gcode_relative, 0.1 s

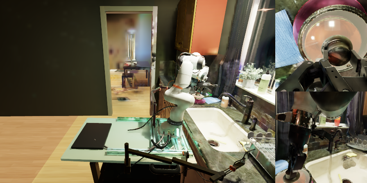R 362 562 117, -1 21 -98, -100 0 1, 43. Camera -285 -1168 781, -4 93 -36, 100 5 0

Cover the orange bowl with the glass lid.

G91 G1 X-0.2 Y-0.7 Z0.3 A0.0 B0.0 C0.0 S64.3
